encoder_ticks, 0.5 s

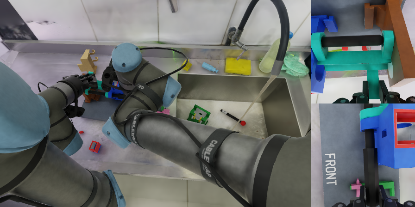R joints -30 -113 -103 -45 84 -25, 456 157 347, 19 11 -98, 98 -11 18, 21. L joints -54 -98 -151 26 56 208, 513 333 400, 80 -8 -59, 10 99 1, 18. Camera 73 10 1020, 47 8 -88, 9 -100 -4
1701,763,882,1534,3008,1761,21,1439,933,331,2339,2682,4410,18

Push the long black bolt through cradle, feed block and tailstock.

1707,753,899,1527,3007,1767,0,1439,933,331,2339,2682,4410,0
